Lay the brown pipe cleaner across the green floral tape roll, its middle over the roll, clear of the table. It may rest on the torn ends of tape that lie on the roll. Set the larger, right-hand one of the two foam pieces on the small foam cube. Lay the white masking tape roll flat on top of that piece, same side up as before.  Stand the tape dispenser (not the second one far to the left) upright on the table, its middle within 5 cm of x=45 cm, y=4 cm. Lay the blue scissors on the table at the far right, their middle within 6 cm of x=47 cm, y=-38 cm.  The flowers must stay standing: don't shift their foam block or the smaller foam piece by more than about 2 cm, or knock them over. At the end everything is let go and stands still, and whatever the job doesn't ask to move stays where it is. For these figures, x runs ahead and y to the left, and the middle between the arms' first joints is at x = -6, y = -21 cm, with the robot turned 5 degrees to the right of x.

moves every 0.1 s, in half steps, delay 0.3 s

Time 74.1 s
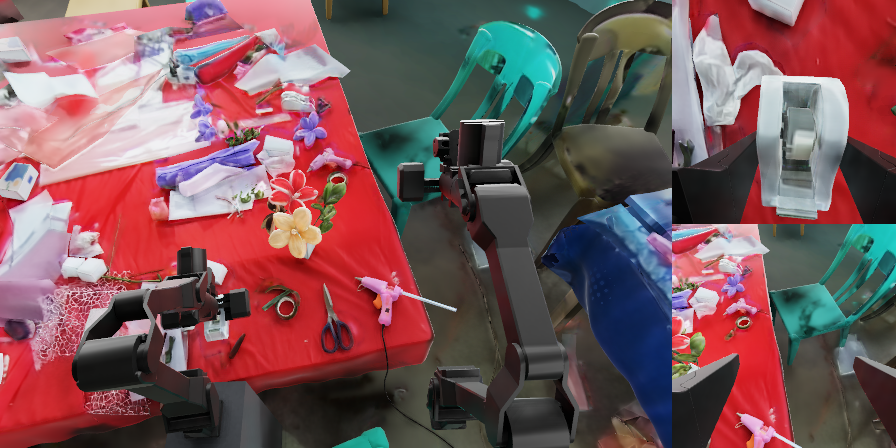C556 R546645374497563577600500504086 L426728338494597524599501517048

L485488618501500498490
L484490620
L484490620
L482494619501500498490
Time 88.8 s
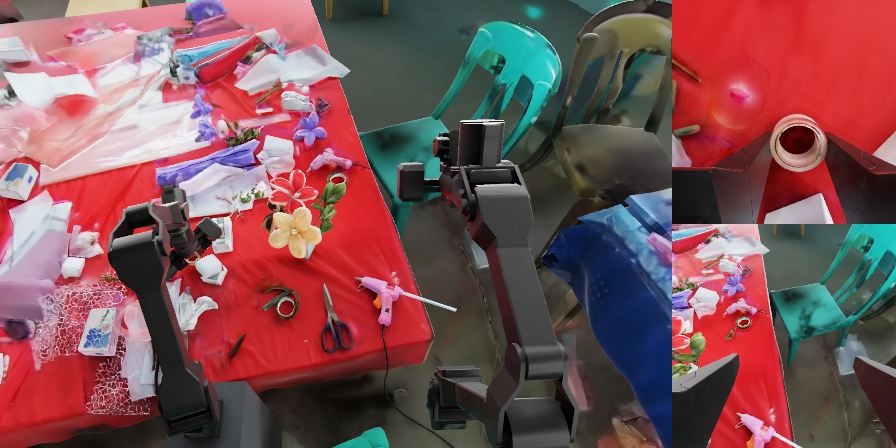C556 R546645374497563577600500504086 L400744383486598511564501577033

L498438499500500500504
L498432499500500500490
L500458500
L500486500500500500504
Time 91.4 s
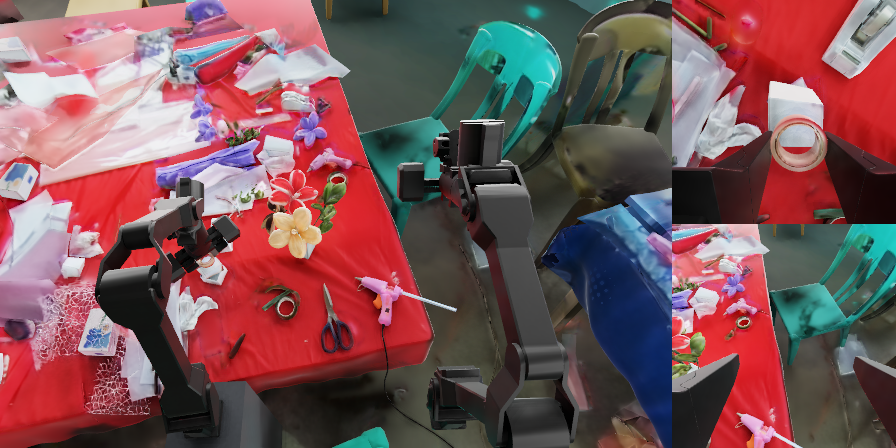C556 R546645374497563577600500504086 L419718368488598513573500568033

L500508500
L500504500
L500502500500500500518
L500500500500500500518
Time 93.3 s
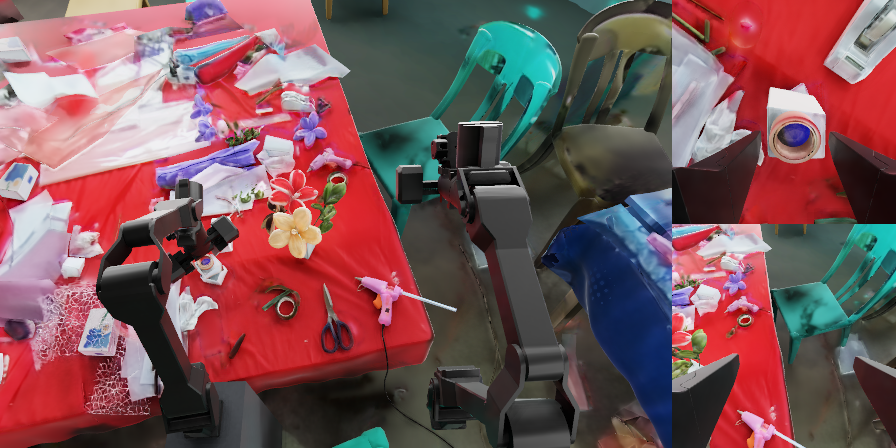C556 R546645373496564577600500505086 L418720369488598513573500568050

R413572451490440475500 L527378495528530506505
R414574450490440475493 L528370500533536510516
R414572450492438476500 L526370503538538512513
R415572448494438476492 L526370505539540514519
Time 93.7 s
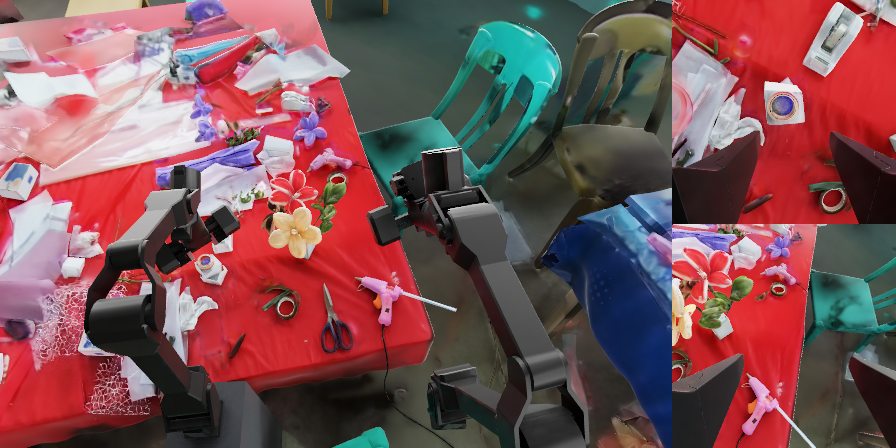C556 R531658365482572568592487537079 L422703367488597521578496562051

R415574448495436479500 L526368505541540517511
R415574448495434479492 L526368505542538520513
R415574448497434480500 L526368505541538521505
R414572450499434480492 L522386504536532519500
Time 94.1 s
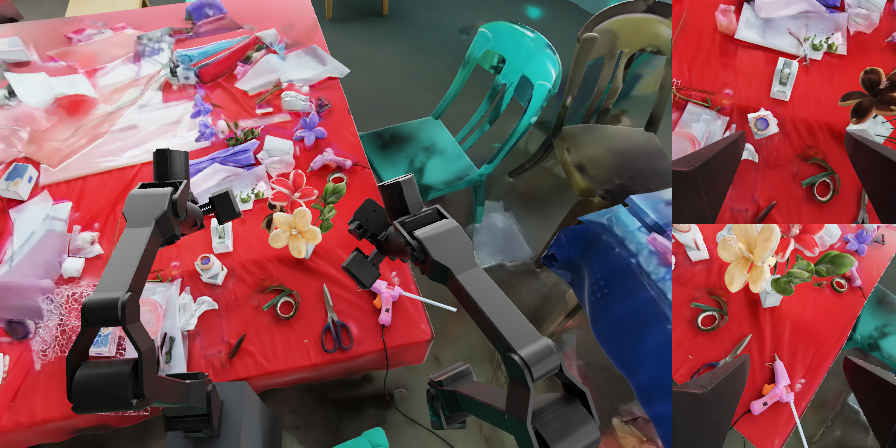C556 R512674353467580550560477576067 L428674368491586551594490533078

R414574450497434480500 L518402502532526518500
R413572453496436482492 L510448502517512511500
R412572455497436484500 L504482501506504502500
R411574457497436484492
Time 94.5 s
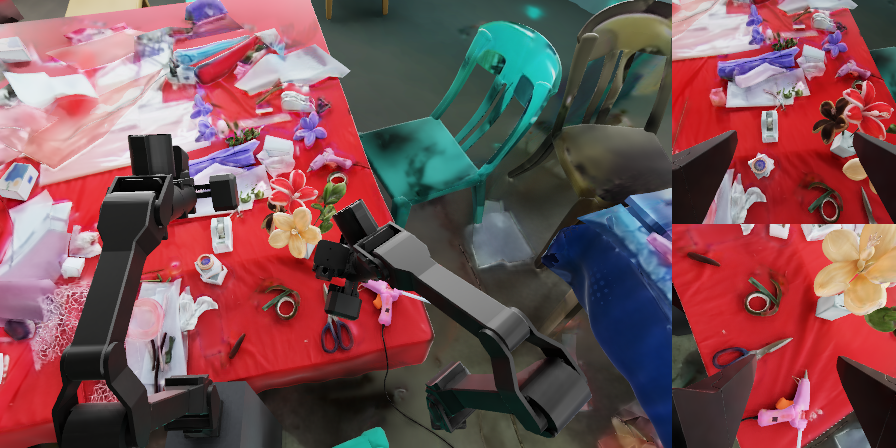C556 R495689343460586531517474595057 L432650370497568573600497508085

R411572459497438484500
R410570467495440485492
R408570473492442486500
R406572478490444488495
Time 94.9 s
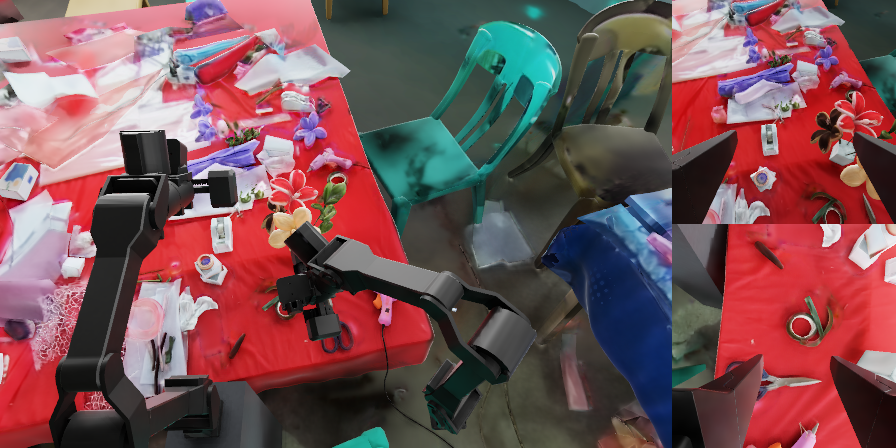C556 R477704334461592510471478593047 L433645370498564577600499504085

R404570482489446490500
R405568487486450491500
R407566494486454491500
R423552495488464493500
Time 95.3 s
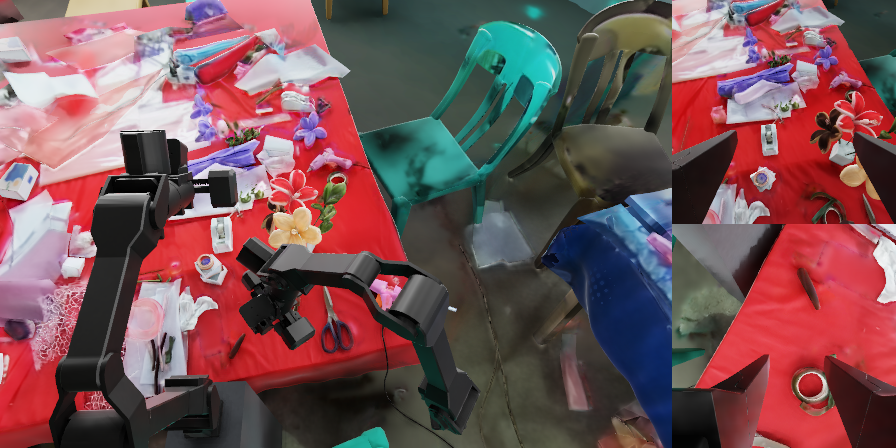C556 R459718329470595490435488575041 L433645370498564577600499503085

R441538500489472496500
R470520500494486498500
R491504501
R497500501
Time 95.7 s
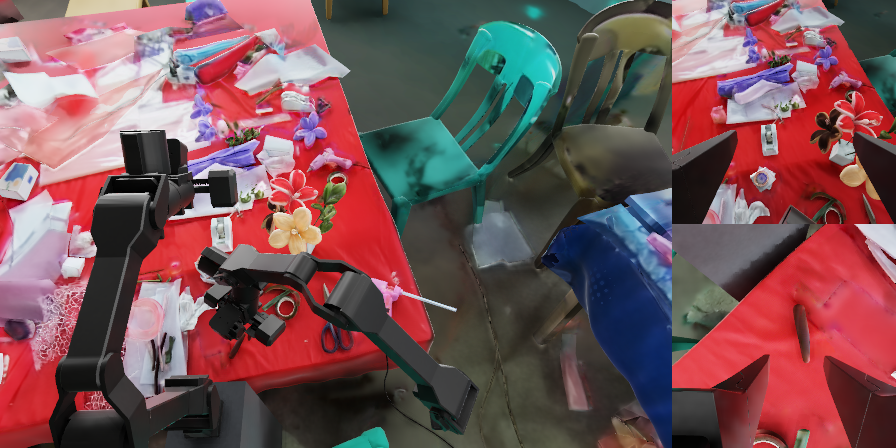C556 R442731327480594473416498554040 L433645370498564577600499503085

hold
hold
hold
hold
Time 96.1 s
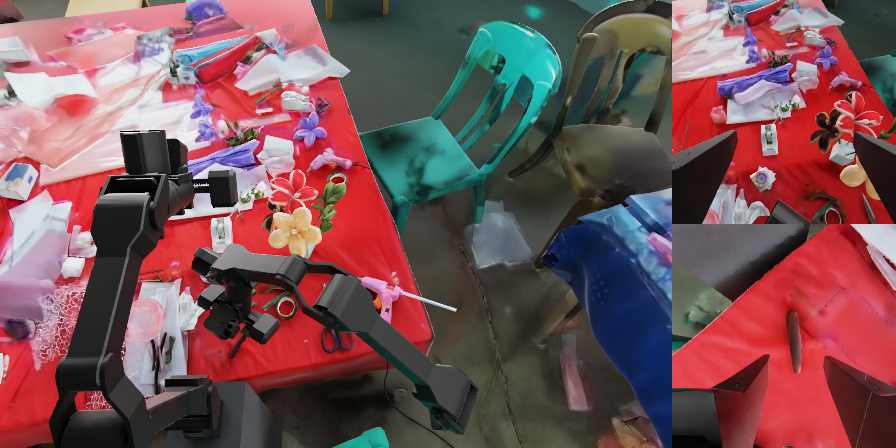C556 R440733327482594470414499550040 L433645370498564577600499503085

R493524491
R488552485
R492558482
R494546487
R498524495
R501510498
R501500498499498497465
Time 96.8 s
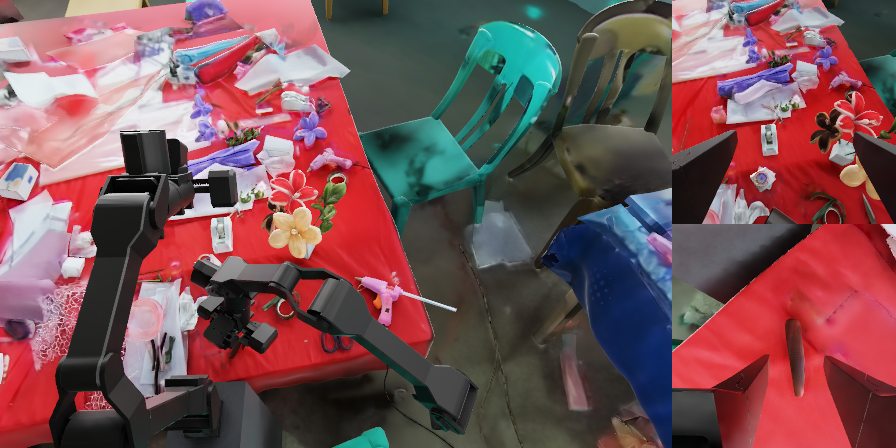C556 R438741324482594471413499550040 L433645370498564577600499503085

R500500500499498497465
R499500502500500500480
hold
hold
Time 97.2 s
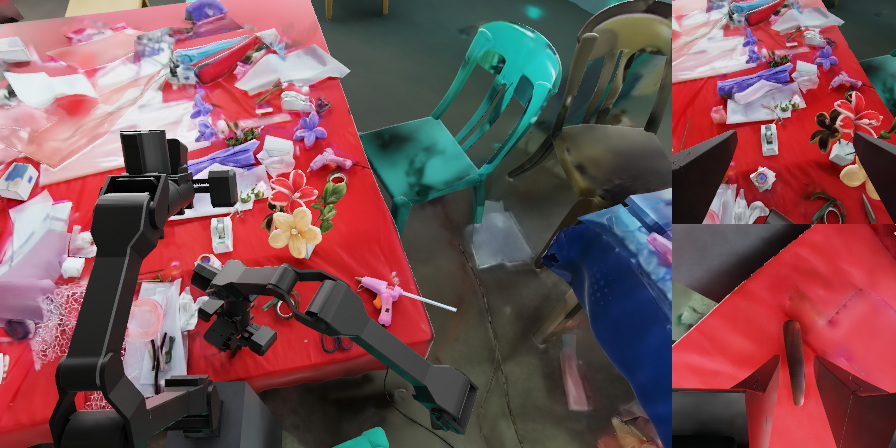C556 R438743324483594470414500550017 L433645370498564577600499503085

hold
R500478500
R501456498
R498436499
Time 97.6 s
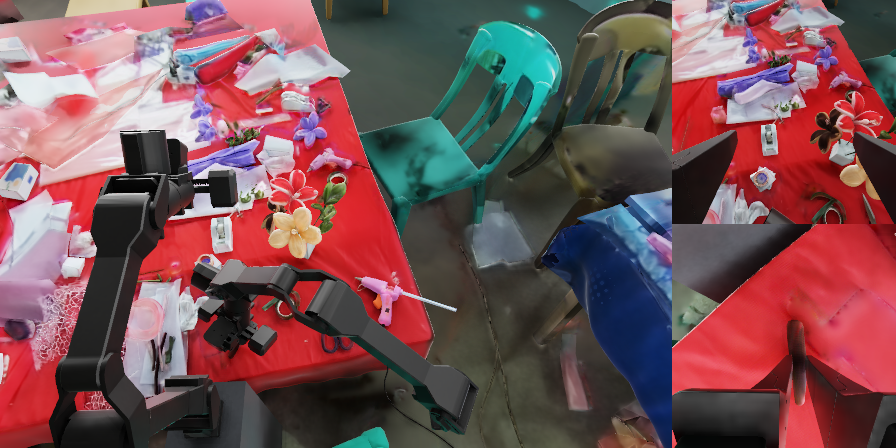C556 R438743324483594470414500550008 L433645370498564577600499503085

R498430499
R500456500
R500482500
hold
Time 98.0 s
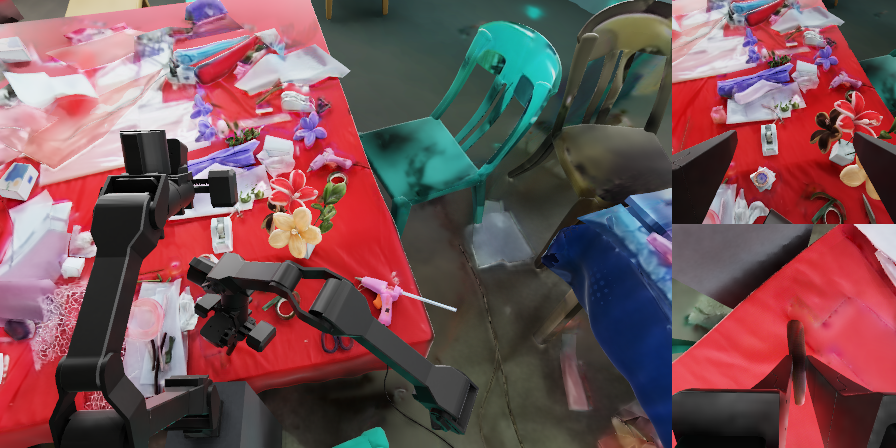C556 R438736324483594470414500550008 L433645370498564577600499503085

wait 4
R509500505501514498495
R521502508501528496505
R533500514500548494500
R542500520502560494500
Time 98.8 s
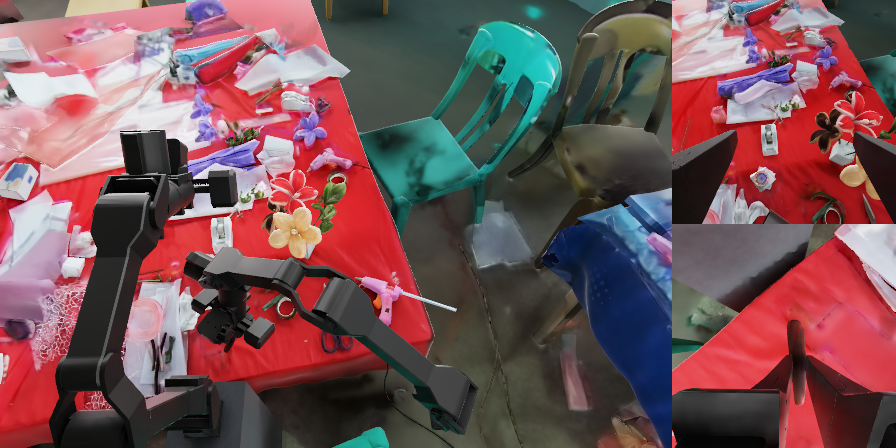C556 R438730324483594470414500550008 L433645370498564577600499503086

R546500519502568494500
R549502518499570496500
R547504517498570499500
R547506517497570501500
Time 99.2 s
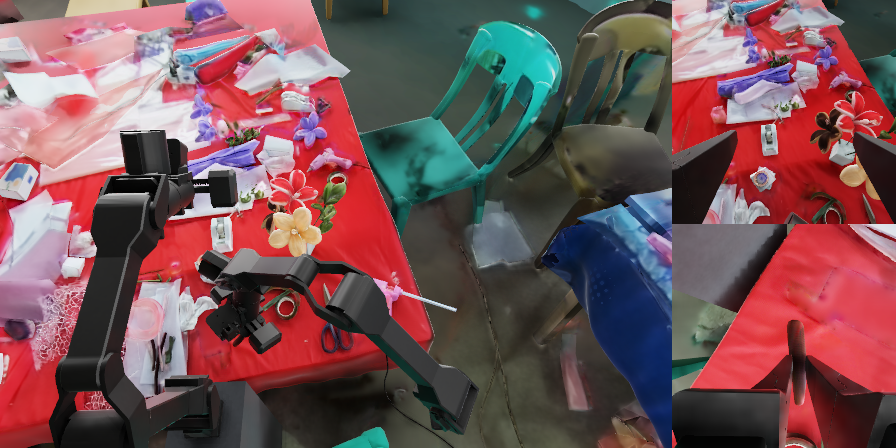C556 R445730327478595479436503577008 L433645370498564577600499503086

R546508519497570501500
R546508521497568503500
R543510522496568505500
R543512522495568507500
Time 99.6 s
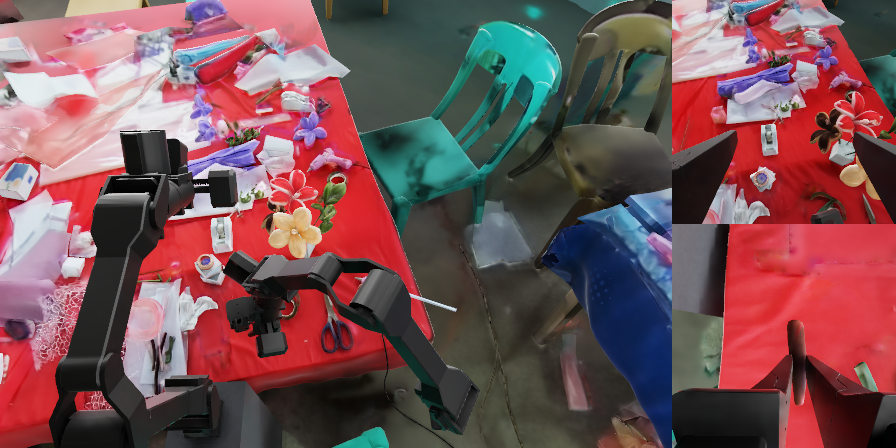C556 R455731330472596491479503598008 L433645370498564577600499503086

R539512527495570507500
R538510531497568508500
R525504537501558504500
R515500540504548501500
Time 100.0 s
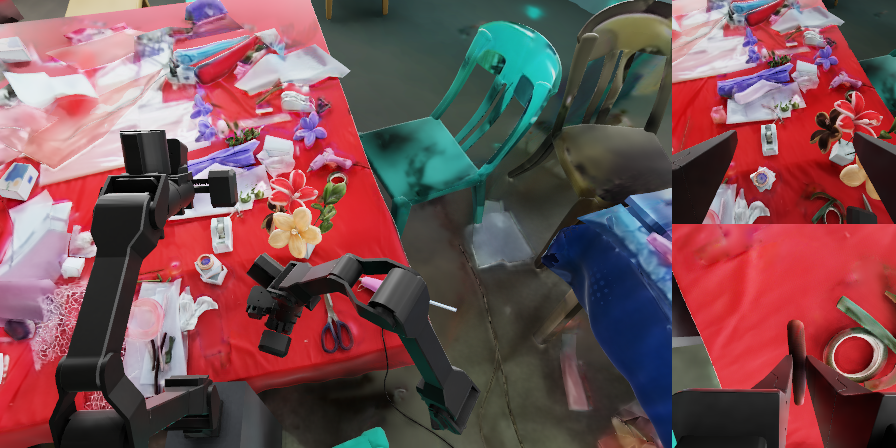C556 R464733334468595503526506596008 L433645370498564577600499503086

R499494544506536496500
R492494546507528492500
R492494529506514496500
R497498509
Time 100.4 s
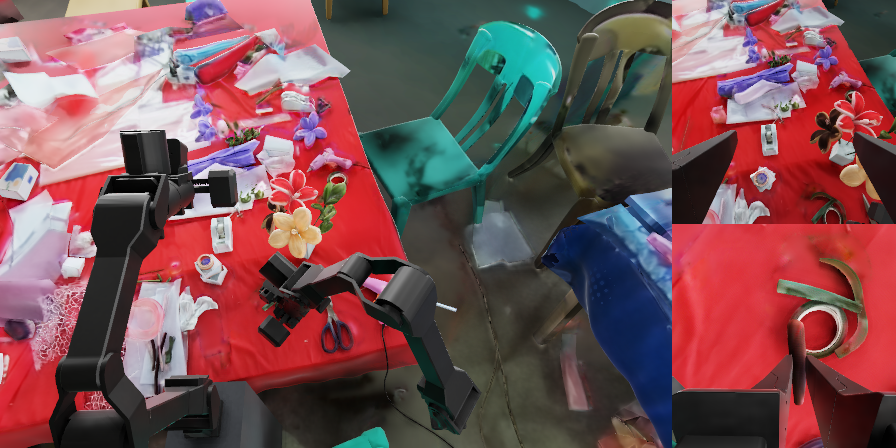C556 R468734341470594516560505580008 L433645370498564577600499503086

hold
hold
hold
R495508509
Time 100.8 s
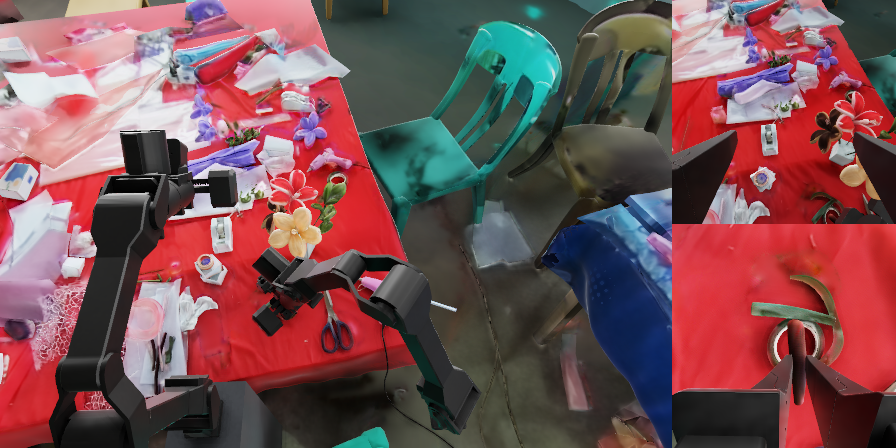C556 R467733346475594522568501574008 L433645370498564577600499503086

R488516515501500498500
R487524512
R494530506501496498500
R497526503
R497518503
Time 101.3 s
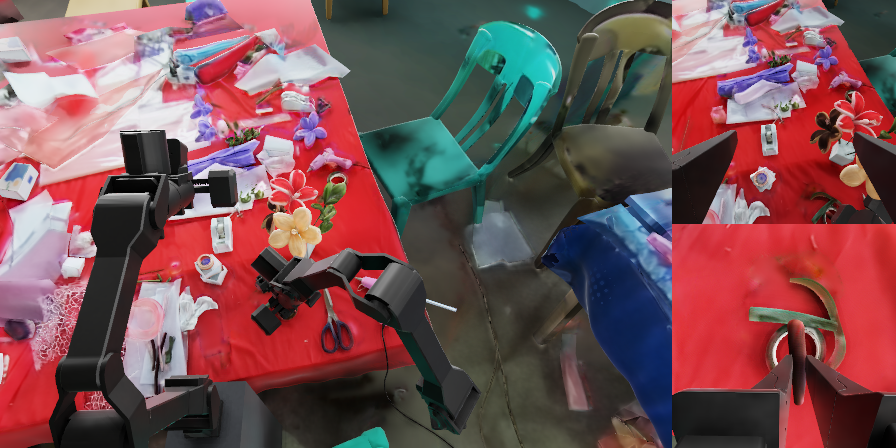C556 R466736348475594522567501574008 L433645370498564577600499503086

R497508503
R500504500
R503502499500500500514
R502502501500500500513
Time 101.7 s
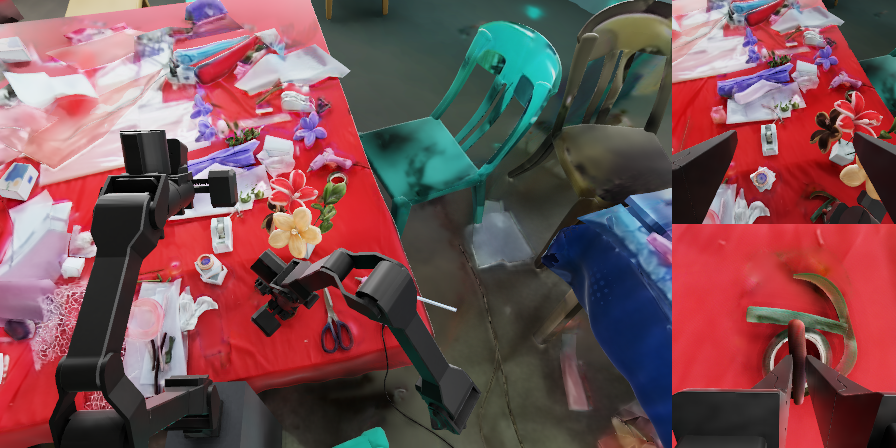C556 R465740348475594522566500575008 L433645370498564577600499503086

R503504499498500499509
hold
hold
hold
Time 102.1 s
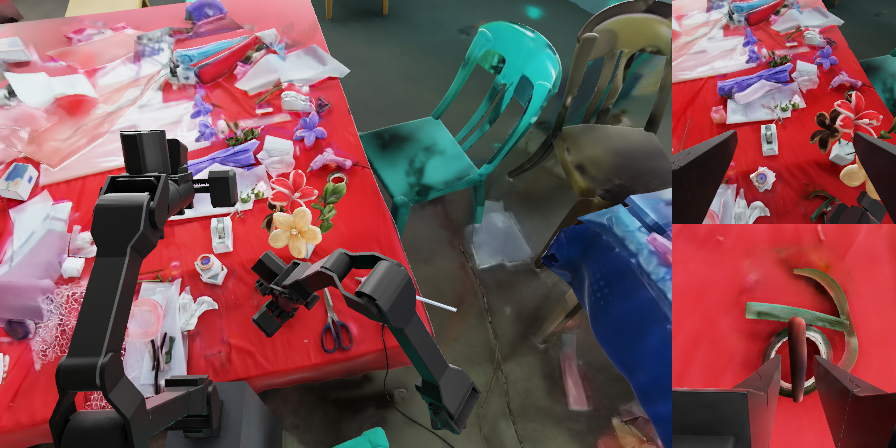C556 R465740348475594522566500575024 L433645370498564577600499503086

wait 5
R506480494
R512462490
R518460485500502500500
R521468482500504500500
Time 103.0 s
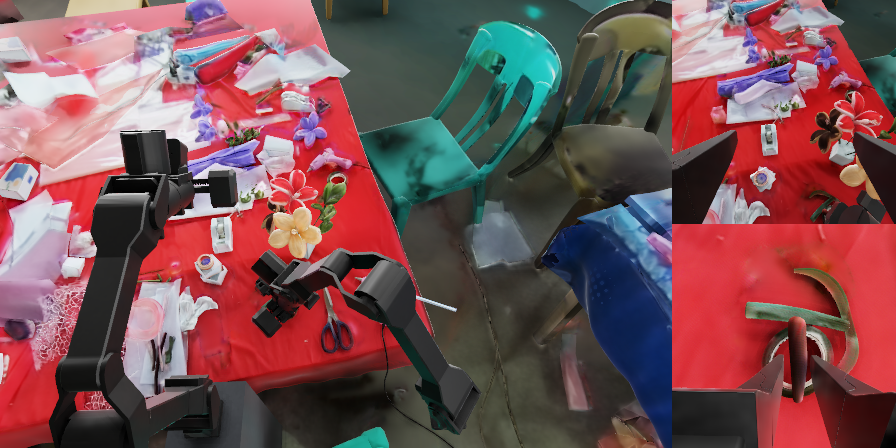C556 R465741348475595521566500575020 L433645370498564577600499503086

R539478463500514500500
R557484448498524499500
R577498441494540498506
R585502442491550497506
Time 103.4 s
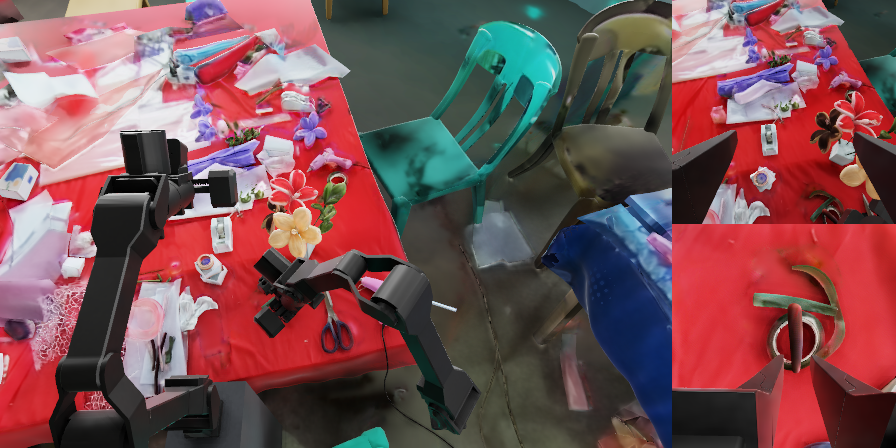C556 R469733345476594522567500574020 L433645370498564577600499503086

R590508446489558496508
R591510450489562494505
R576508462495552496500
R562506469497542497500
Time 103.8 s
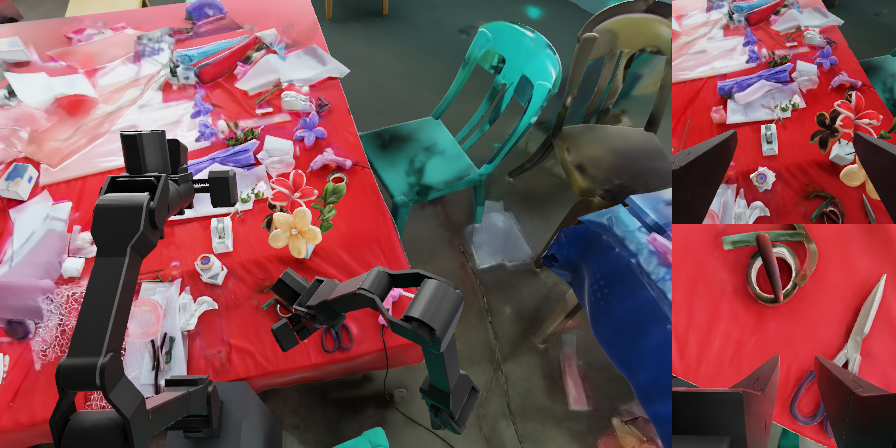C556 R482732335483596524583501556026 L433645370498564577600499503086

R533502484499520497500
R510500495501506498500
hold
hold
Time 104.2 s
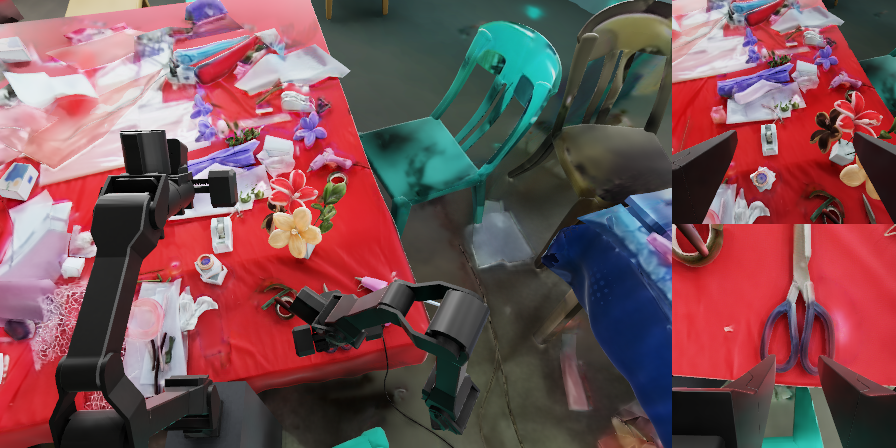C556 R498733326495597524598500521031 L433645370498564577600499503086

hold
hold
R498524510
R498552518
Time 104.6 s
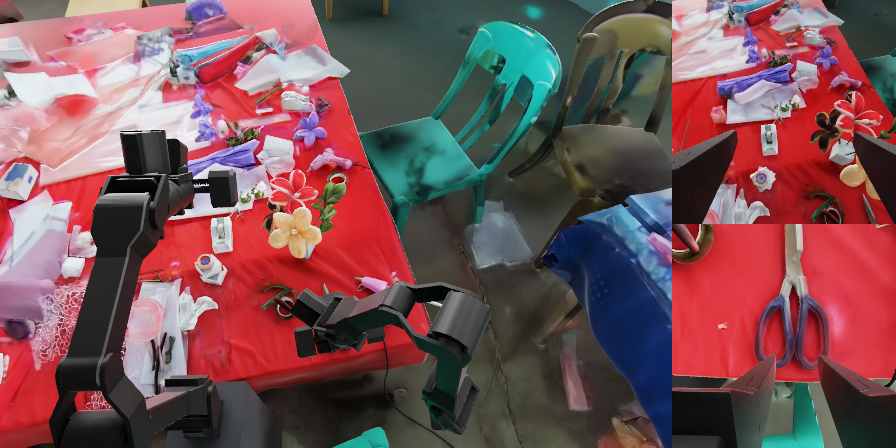C556 R499733325496597524598499520031 L433645370498564577600499503086

R498556518
R498546510
R499524504
R500508500
R500500500500500500469
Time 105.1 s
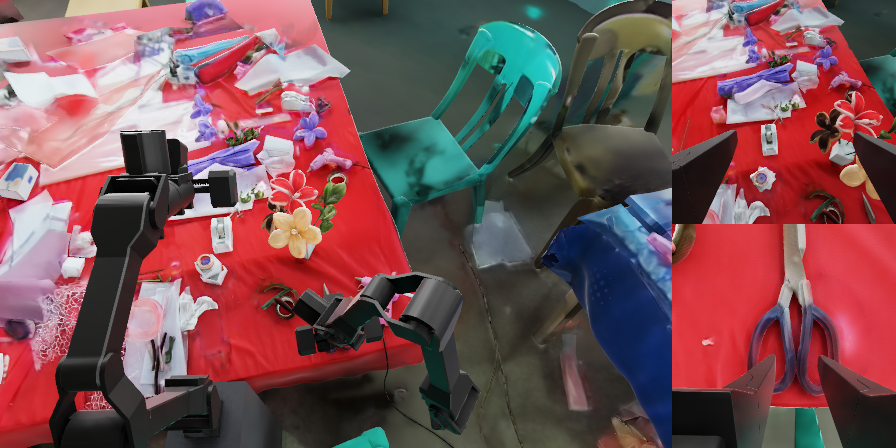C556 R498740328496597524598499520031 L433645370498564577600499503086

R500500500500500500469
R500500500500500500482
R501500498500500500483
R500500500500500500483
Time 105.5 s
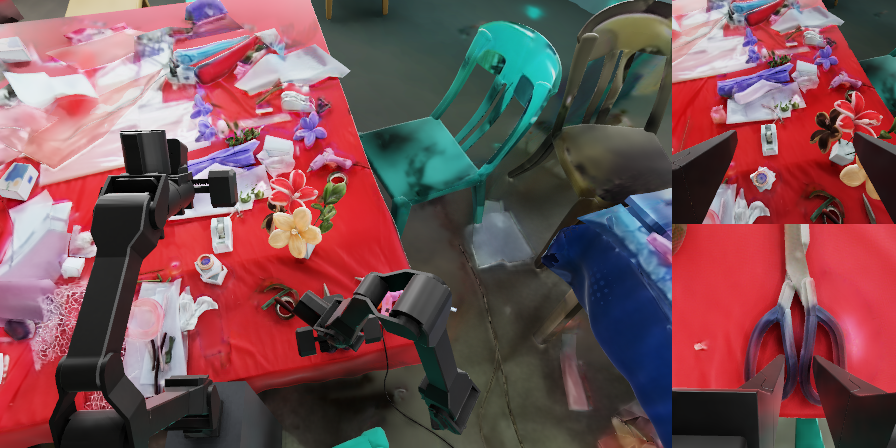C556 R498743329496597524598499520018 L433645370498564577600499503086

R501500498500500500483
R500478500
R500456500
R500438500
R503434499
R499458502
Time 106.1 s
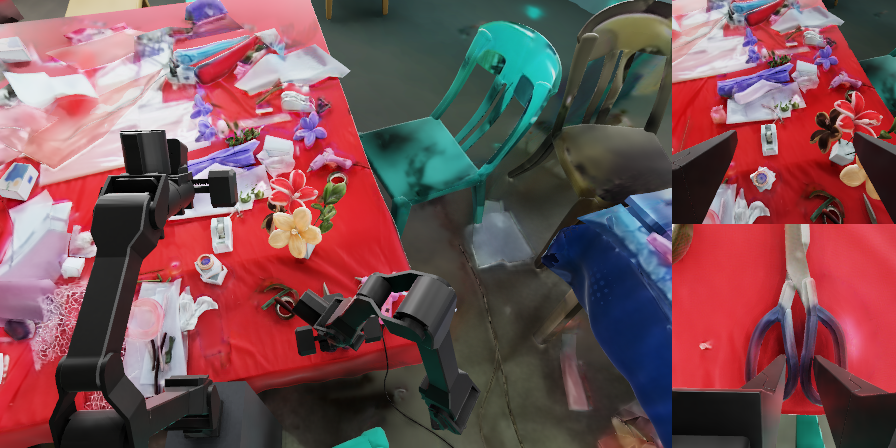C556 R498741329496597525598499520017 L433645370498564577600499503086

R499486502
R500500500
hold
hold
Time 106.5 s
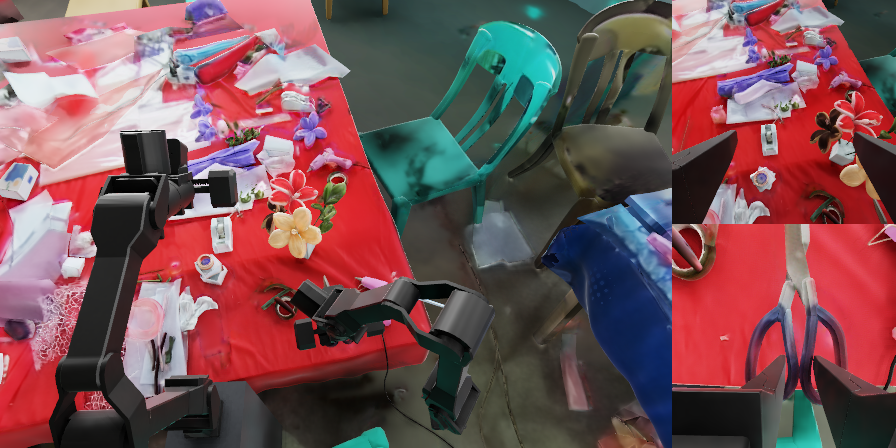C556 R498731328496597524598499520017 L433645370498564577600499503086

R513498524499506502490
R528496544497512503490
R547494575496518505490
R554494592497522508490
R562494604497522508490
R562496604499520508490
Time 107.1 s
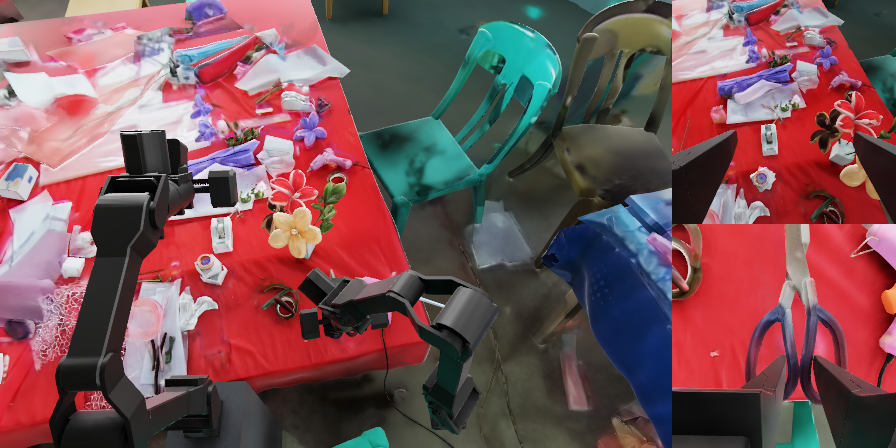C556 R502730335496597523599501514017 L433645370498564577600499503086

R557498606500514506490
R552500608500510506490
R542500613502502505490
R537502616
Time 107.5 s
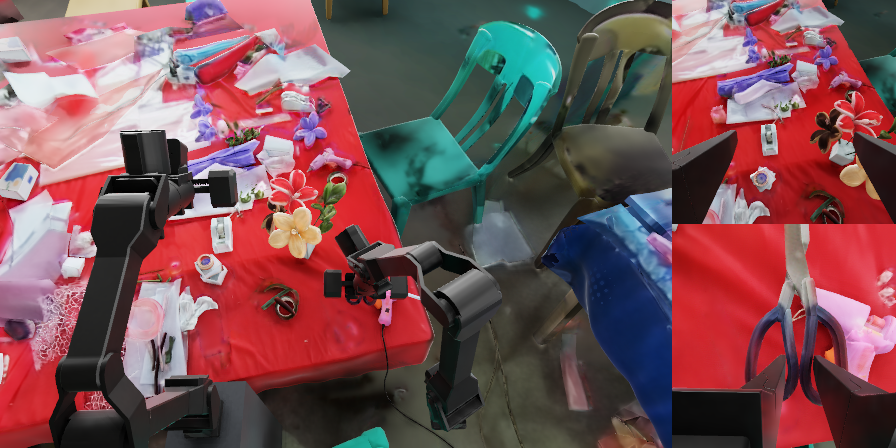C556 R514730355494597523600506499017 L433645370498564577600499503086

R519504618503490497490
R507504622504486495490
R492508614503484491490
R487510610502484488490
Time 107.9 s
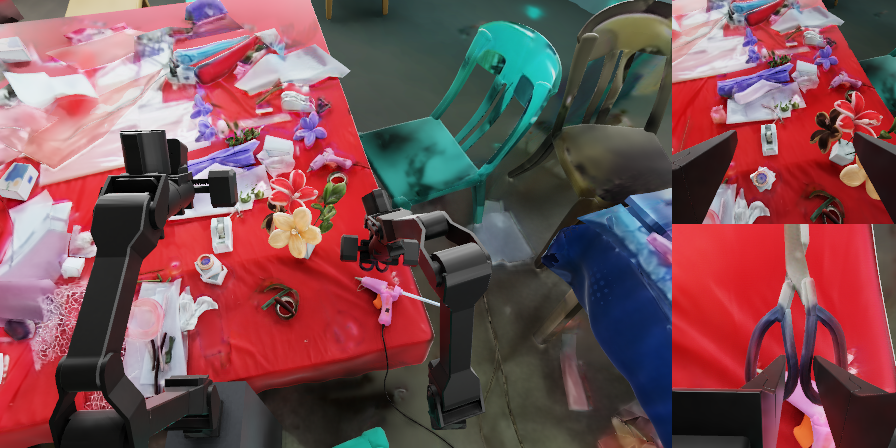C556 R522730375492597524600509497017 L433645370498564577600499503086

R486522578501488492490
R492528550502492494490
R496542524
R497548514
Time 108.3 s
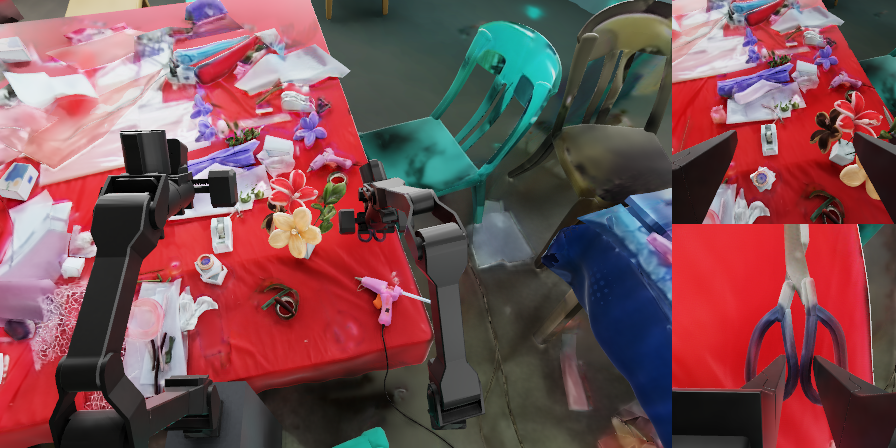C556 R521732399495597525600503508017 L433645370498564577600499503086

R497538508
R501528503
R499512502
R500506500
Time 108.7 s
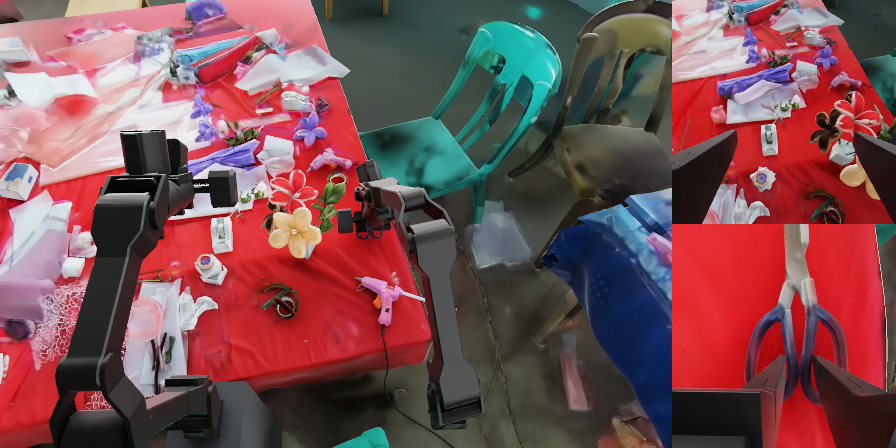C556 R520741404496597525599501511017 L433645370498564577600499503086

R500502500500500500514
R500502500500500500512
R500502500500500500511
hold
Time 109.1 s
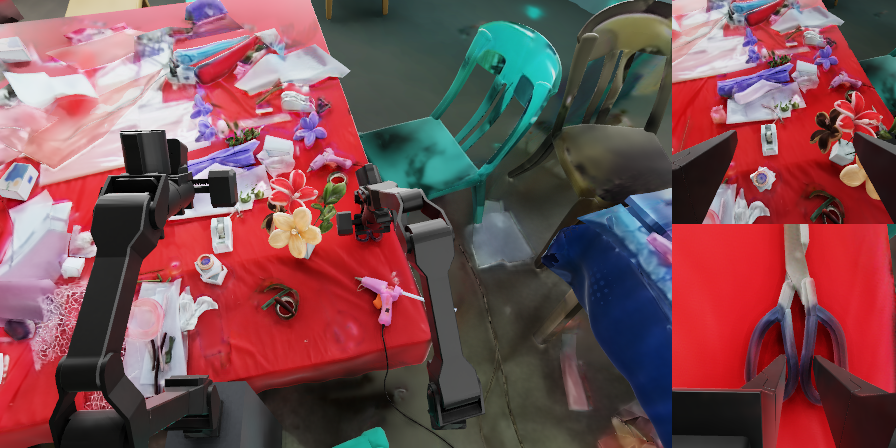C556 R520743405496597525599501511017 L433645370498564577600499503086

hold
hold
hold
hold
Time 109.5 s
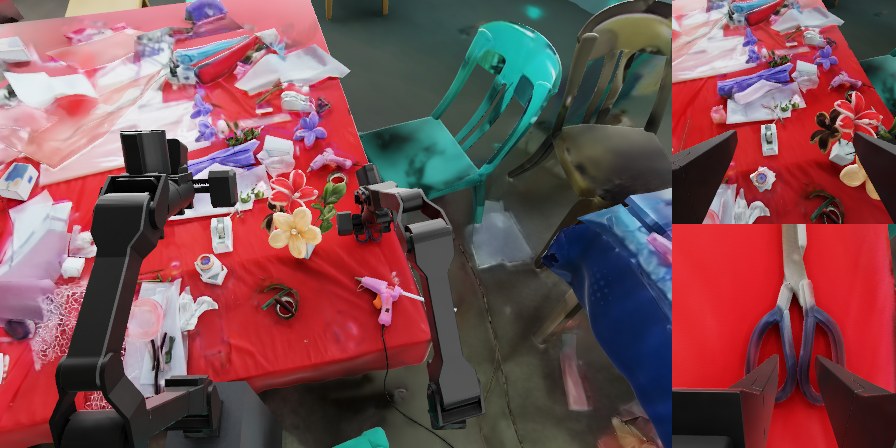C556 R520743405496597525599501511027 L433645370498564577600499503086

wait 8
R501478498
R501454498
R509444493502500501500
R516444491506502502500
R535428481511506506500
R548410473514506507500
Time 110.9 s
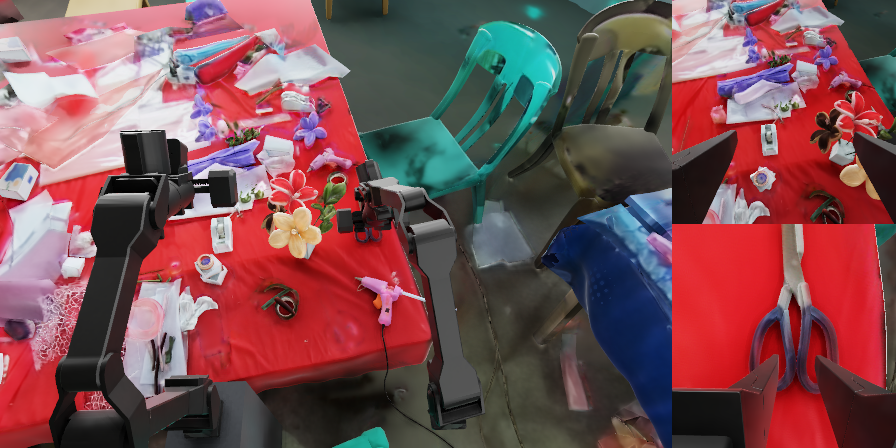C556 R520739404496597525599501511027 L433645370498564577600499503086

R556398469519508507508
R553396466519508505508
R544392461522504504520
R534388459523502502516
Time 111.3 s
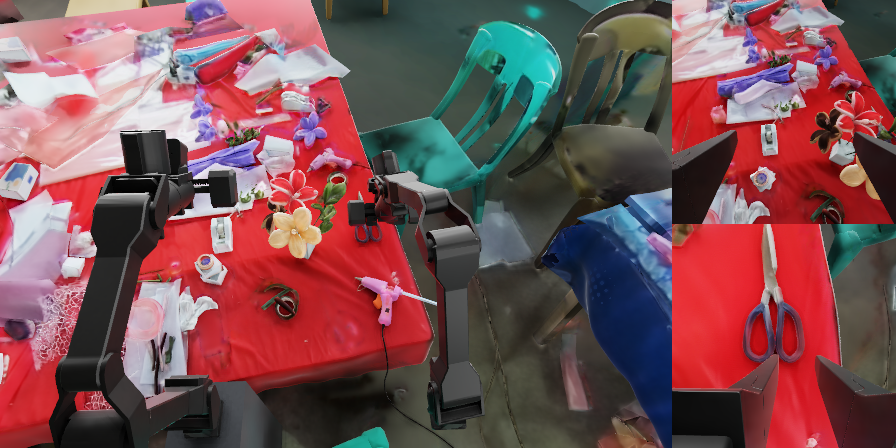C556 R528722400494594532600504507029 L433645370498564577600499503086

R528384459525500501521
R522382457526500499512
R520382456524500498518
R520382456524502498509
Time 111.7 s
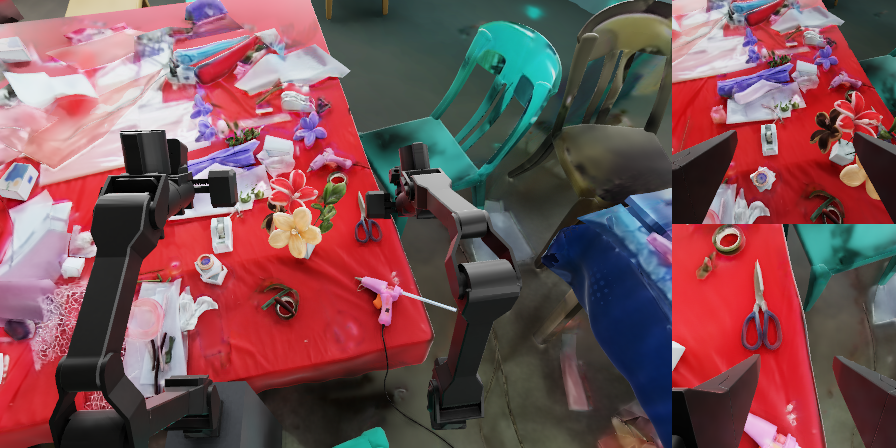C556 R536700393493588547600506505057 L433645370498564577600499503086

R522384457524502498514
R522384457524502498507
R521384459522500497505
R521382459522502497500
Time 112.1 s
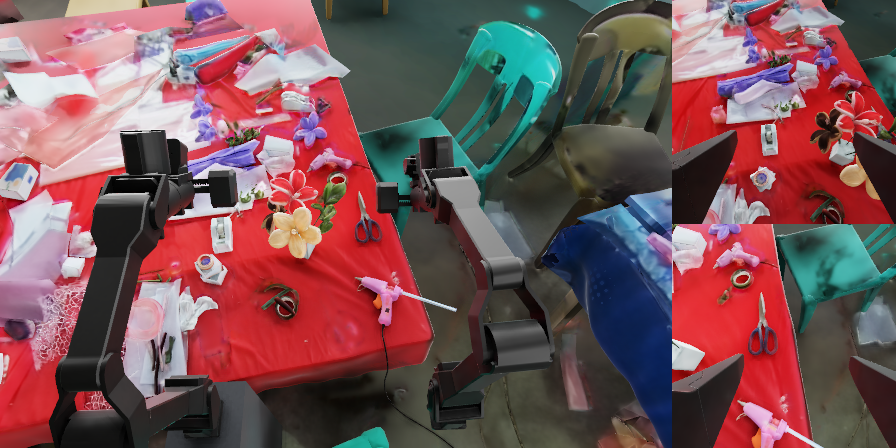C556 R540677384494579561600504505080 L433645370498564577600499503086

R517398464520502497500
R515414469518502498500
R508454484509502499500
R502482494
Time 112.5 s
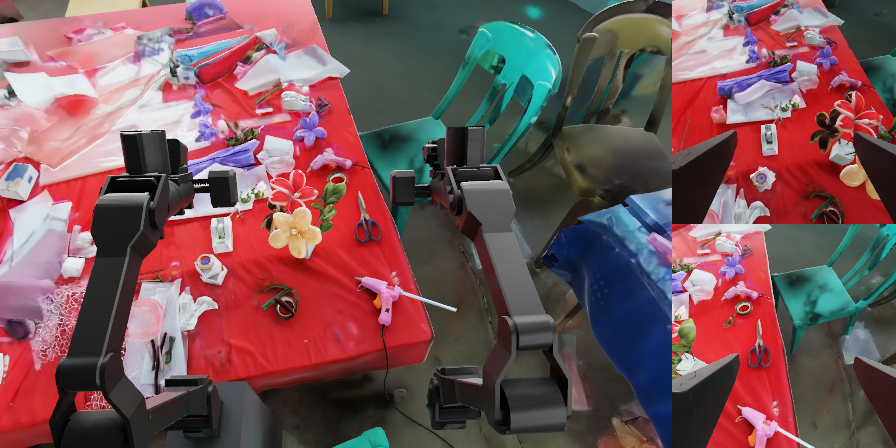C556 R545654377496568573600501505086 L433645370498564577600499503086

hold
hold
hold
hold
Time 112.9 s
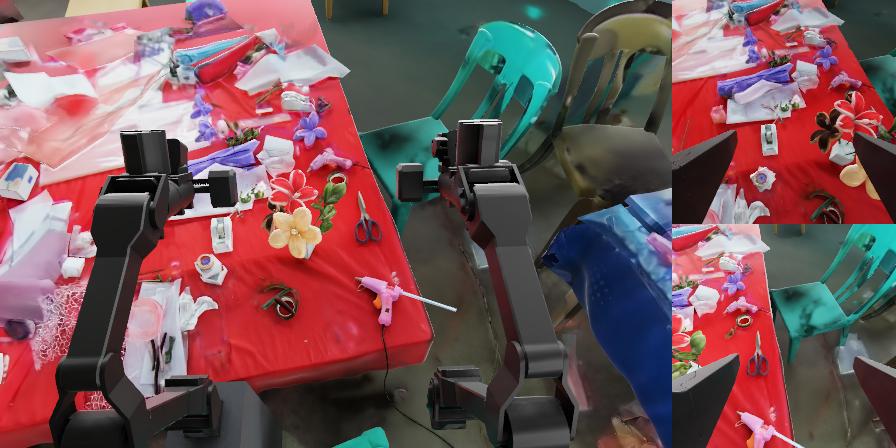C556 R546645374497564577600500504086 L433645370498564577600499503086

hold
hold
hold
hold
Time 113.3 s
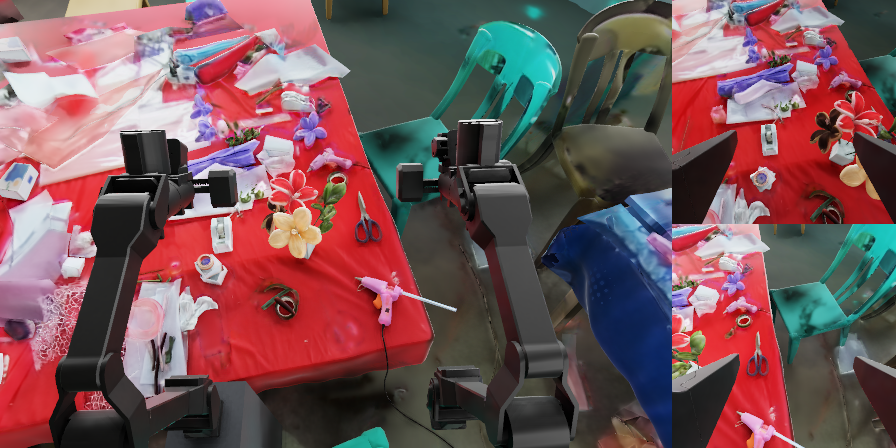C556 R546645374497564577600500504086 L433645370498564577600499503086

hold
hold
hold
hold
